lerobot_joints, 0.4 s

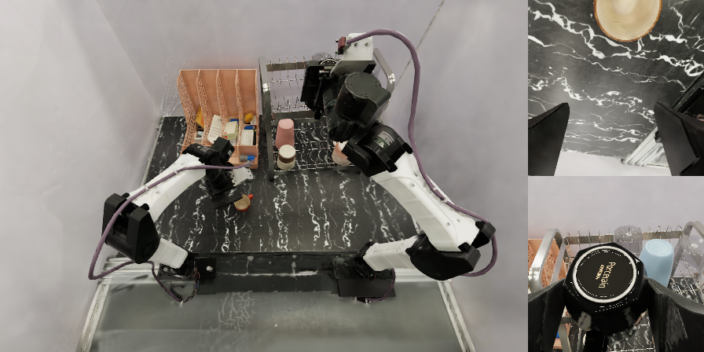R joints 43 79 99 -15 43 -2, 354 -130 507, 100 0 9, 0 -100 -2, 78. L joints -27 87 69 -67 6 41, 229 191 121, 5 -14 -99, -94 -35 0, 88. Camera -125 11 849, 51 2 -86, 0 -100 -3
{"right_j1.pos": 42.9, "right_j2.pos": 79.2, "right_j3.pos": 99.3, "right_j4.pos": -14.6, "right_j5.pos": 43.3, "right_j6.pos": -2.0, "right_grip.pos": 88, "left_j1.pos": -27.0, "left_j2.pos": 87.1, "left_j3.pos": 69.3, "left_j4.pos": -66.7, "left_j5.pos": 6.0, "left_j6.pos": 41.2, "left_grip.pos": 100}

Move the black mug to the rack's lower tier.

{"right_j1.pos": 48.7, "right_j2.pos": 64.7, "right_j3.pos": 76.0, "right_j4.pos": 2.0, "right_j5.pos": 51.0, "right_j6.pos": -1.9, "right_grip.pos": 43, "left_j1.pos": -27.0, "left_j2.pos": 87.1, "left_j3.pos": 69.3, "left_j4.pos": -66.7, "left_j5.pos": 6.0, "left_j6.pos": 41.2, "left_grip.pos": 100}
